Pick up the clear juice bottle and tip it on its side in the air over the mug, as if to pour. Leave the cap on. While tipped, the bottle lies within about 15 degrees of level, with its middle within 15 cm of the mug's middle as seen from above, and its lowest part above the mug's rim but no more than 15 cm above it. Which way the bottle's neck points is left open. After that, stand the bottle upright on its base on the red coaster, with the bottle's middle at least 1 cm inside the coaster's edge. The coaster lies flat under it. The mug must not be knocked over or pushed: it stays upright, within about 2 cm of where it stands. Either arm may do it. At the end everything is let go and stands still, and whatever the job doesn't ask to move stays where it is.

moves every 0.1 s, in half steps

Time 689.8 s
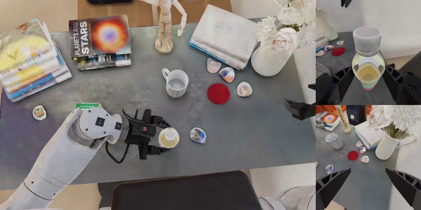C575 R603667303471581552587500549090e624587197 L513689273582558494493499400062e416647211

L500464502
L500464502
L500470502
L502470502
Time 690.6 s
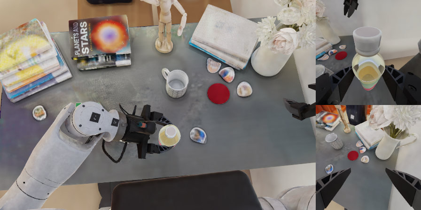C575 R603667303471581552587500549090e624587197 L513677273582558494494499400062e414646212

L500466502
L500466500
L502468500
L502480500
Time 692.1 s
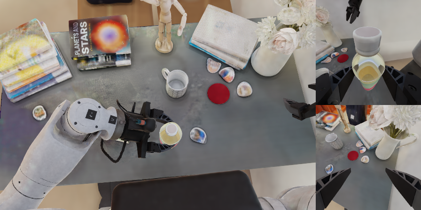C575 R603667303471581552587500549090e624587197 L514670274583555495495498400062e414646213

L524482521488488484490e509508505
L527478525484486480490e511510507
L528474534483482478490e515512508
L529472540479480475490e517514510
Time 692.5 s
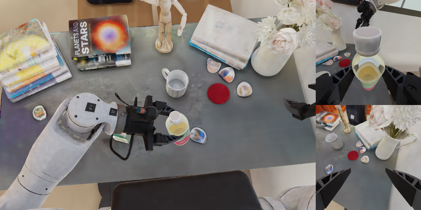C575 R603667303471581552587500549090e624587197 L520665280591542500506486401062e416648215

L531472546473478473490e519514512
L528474554469476472490e520516515
L525474557467476474490e522516515
L521478559465476474490e524516515
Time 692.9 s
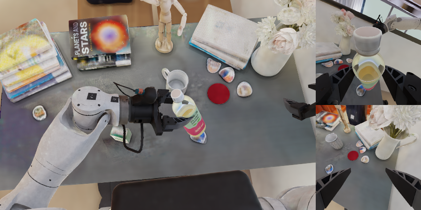C575 R603667303471581552587500549090e624587197 L525659291597523509518461410062e420650217

L519484561461476473490e525516513
L515494562459476475490e526516515
L515498560457478477490e526514515
L513504556455480476490e526514517
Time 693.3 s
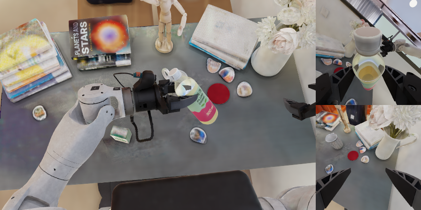C575 R603667303471581552587500549090e624587197 L527658304597510521522431431062e425653220

L514510550456484479490e528514518
L515518544456488481490e528512518
L517518538456490482490e526512517
L518520532458492483490e524510517
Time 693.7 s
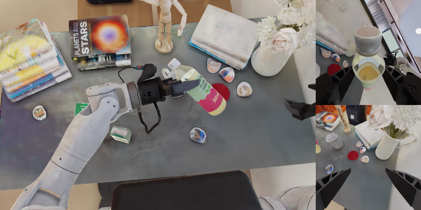C575 R603667303471581552587500549090e624587197 L530662313596505528517410460062e431656223

L519518525462494483490e524508515
L518520516463498487490e523508513
L519516512467500488490e521506513
L519512510471500488490e519506512
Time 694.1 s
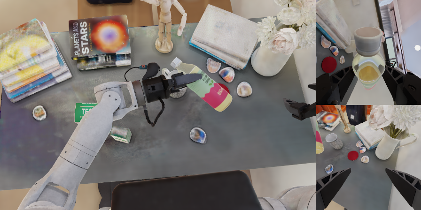C575 R603667303471581552587500549090e624587197 L533666316596504529508401485062e435657226

L518510504475500491490e515504510
L516508502481502492490e513504508
L512506499487502492490e511502507
L510502501492502497490e505502505
